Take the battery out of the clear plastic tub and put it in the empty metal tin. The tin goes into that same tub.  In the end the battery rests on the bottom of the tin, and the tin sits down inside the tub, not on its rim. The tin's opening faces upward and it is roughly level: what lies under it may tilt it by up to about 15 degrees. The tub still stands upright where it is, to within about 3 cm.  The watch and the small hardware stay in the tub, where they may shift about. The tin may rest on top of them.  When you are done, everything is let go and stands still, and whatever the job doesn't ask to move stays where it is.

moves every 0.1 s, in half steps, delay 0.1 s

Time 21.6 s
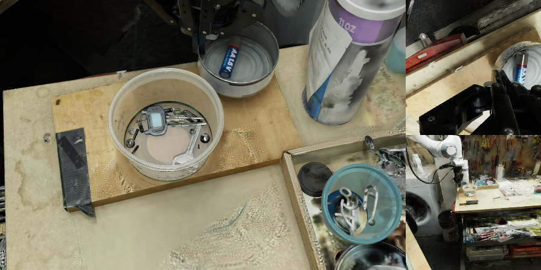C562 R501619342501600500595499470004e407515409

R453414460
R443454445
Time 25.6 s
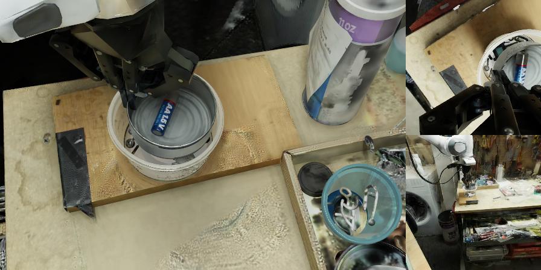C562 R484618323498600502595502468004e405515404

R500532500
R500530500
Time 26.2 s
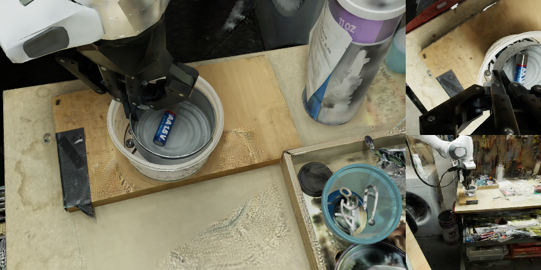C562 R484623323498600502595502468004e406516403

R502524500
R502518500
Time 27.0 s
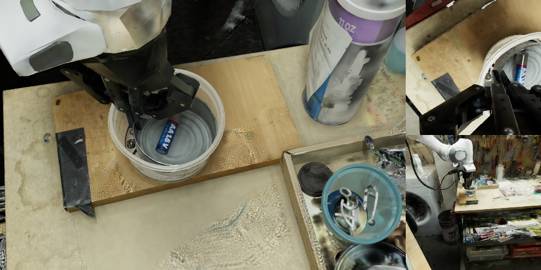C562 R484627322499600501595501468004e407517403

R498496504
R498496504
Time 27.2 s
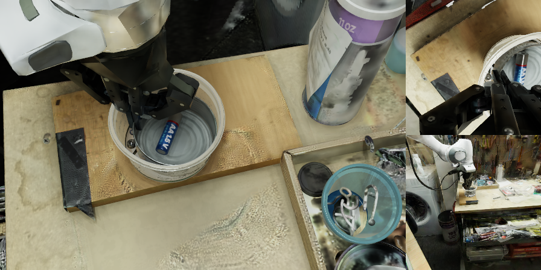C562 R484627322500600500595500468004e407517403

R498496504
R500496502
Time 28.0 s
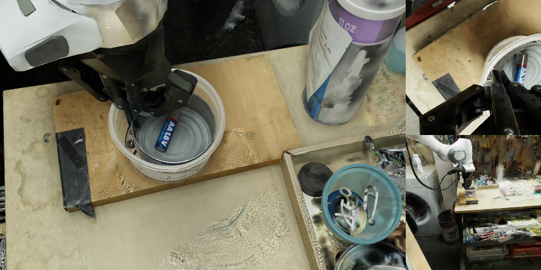C562 R484627323500600500595500468004e406516403

R500500500502500502507
R500500500502500502505
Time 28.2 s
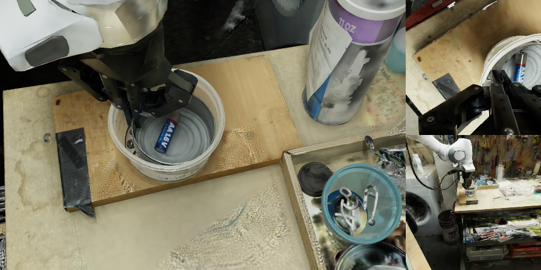C562 R484627323500600500595500468010e406516403

hold
hold
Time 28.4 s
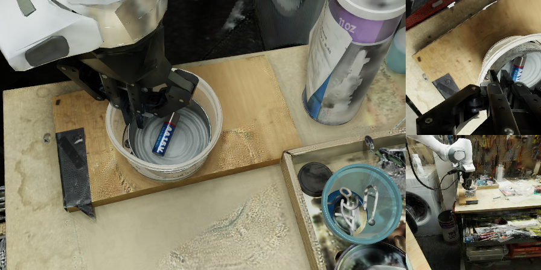C562 R484627323500600500595500468010e406516403

hold
hold
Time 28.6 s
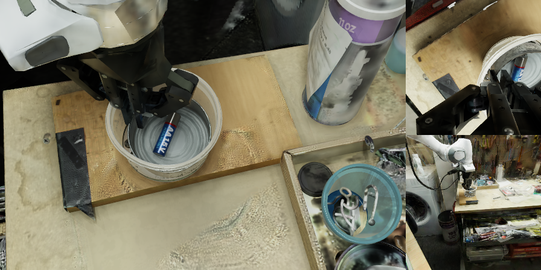C562 R484627323500600500595500468010e406516403

hold
hold
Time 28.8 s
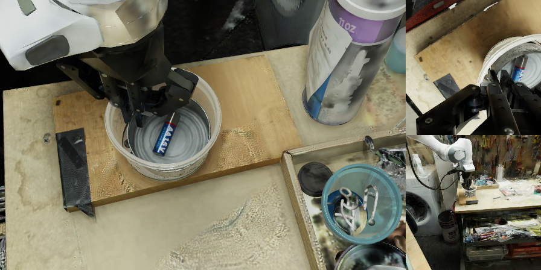C562 R483627323500600501595500468010e406516403

hold
R502504498
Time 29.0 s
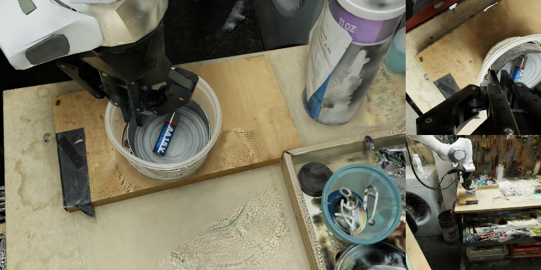C562 R484626323500600501595501468010e406516403

R502480496
R502456496
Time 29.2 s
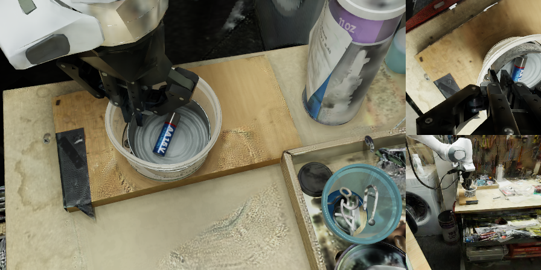C562 R484626323499600501595501468010e406516403

R502428496
R502410498
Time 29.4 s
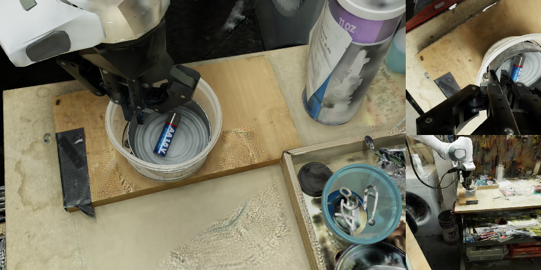C562 R484624323499600501595501468010e406516404

R498392500498500498540
R496384502498500498540
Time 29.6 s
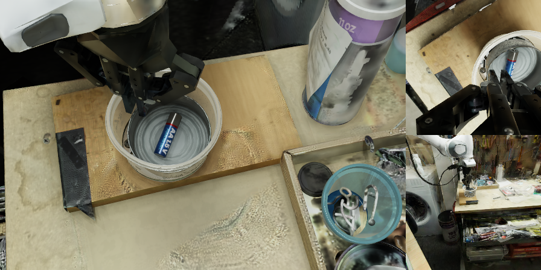C562 R485616322499600501595501468014e405515405

R492396501498500500540
R492412501498500500540
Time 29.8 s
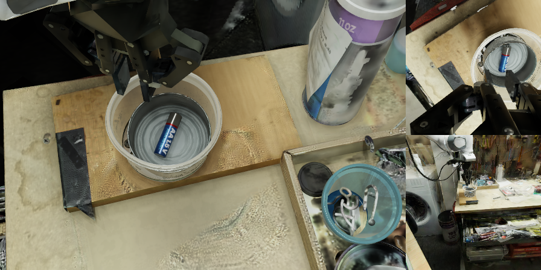C562 R485609322500600501595501469027e404515406

R492446499498500500540
R492474499498500500540
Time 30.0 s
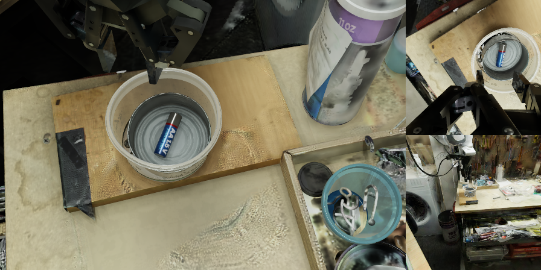C562 R485603323500600501595500469045e402514407

R492492497498500500539
R490500499498500502531
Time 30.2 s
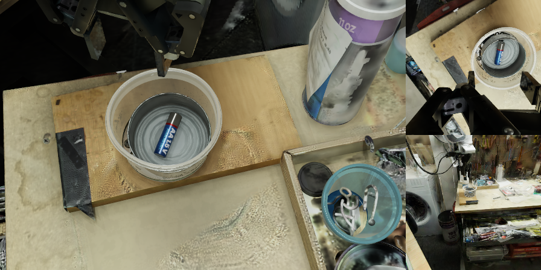C562 R485600323500600501595500469063e402514407

R490500499498500502522
R490500497498500502513
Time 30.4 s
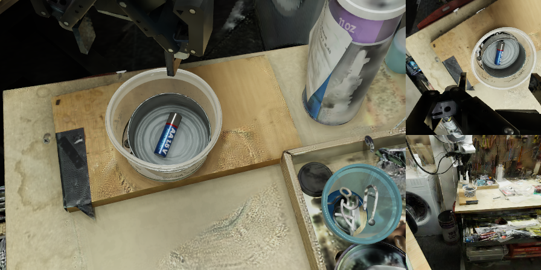C562 R485600323500600501595500469080e402514407

R492500497
R492500497
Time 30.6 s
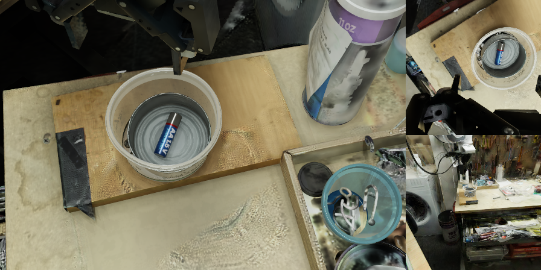C562 R485601323500600501595500469089e402514407

R492500499
R494500499
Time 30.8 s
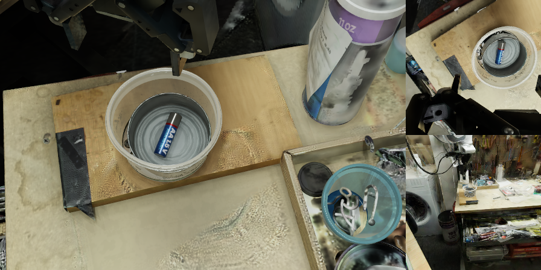C562 R485601322500600501595501469088e402514407

R496500502
R496500502
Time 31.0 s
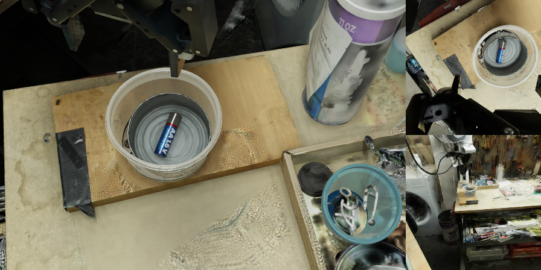C562 R484601322499600500595501469088e402514407

hold
hold
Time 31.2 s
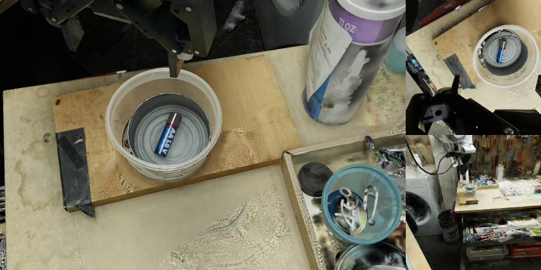C562 R484601322499600500595501469088e402514407

hold
hold
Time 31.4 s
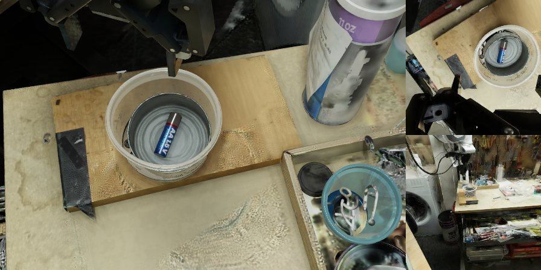C562 R484600322499600500595501469088e402513408

hold
hold
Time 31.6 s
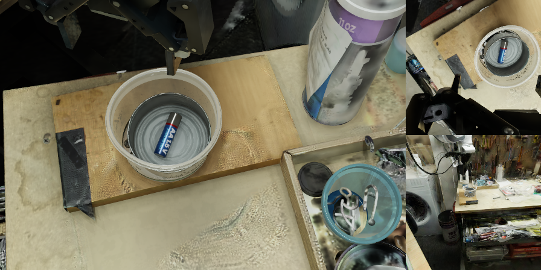C562 R484600323499600500595501469088e401513408

hold
hold
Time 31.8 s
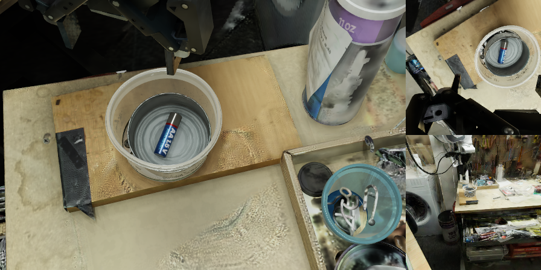C562 R484600323499600500595501469088e401513408

hold
hold
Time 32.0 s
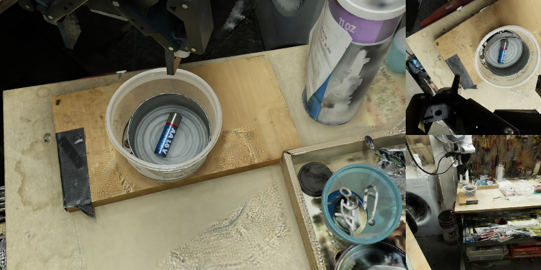C562 R484600323499600500595501469088e401513408

hold
hold
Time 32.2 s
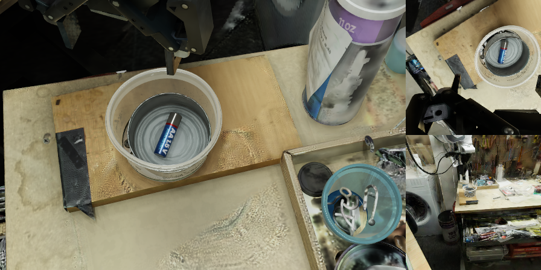C562 R484600323499600500595501469088e401513408

hold
hold
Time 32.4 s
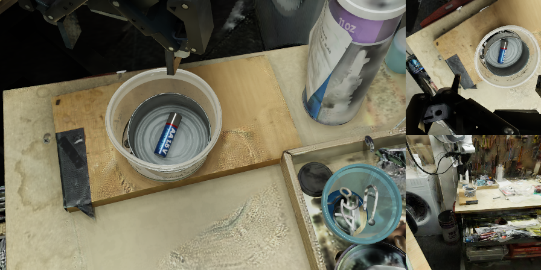C562 R484600323499600500595501469088e401513408

hold
hold
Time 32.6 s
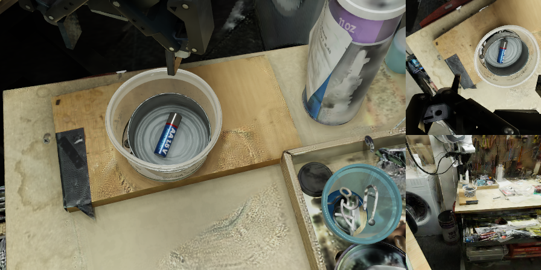C562 R484600323499600500595501469088e401513408

done
